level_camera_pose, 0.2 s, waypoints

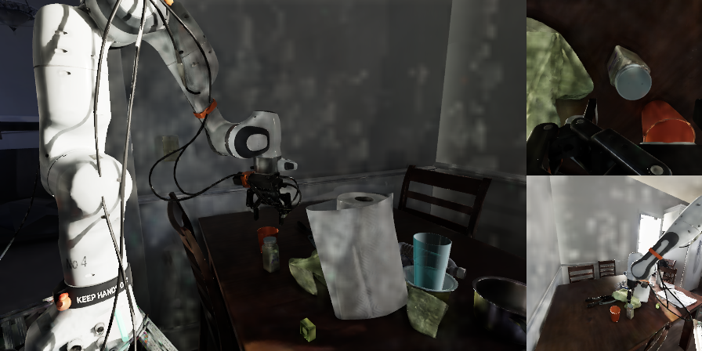R 10 337 847, 0 100 3, -87 -1 49, 88. Camera 497, 0 21 98, 100 2 0
R502584462500600503413499549088

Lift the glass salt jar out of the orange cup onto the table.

R502583460500600500414500551088
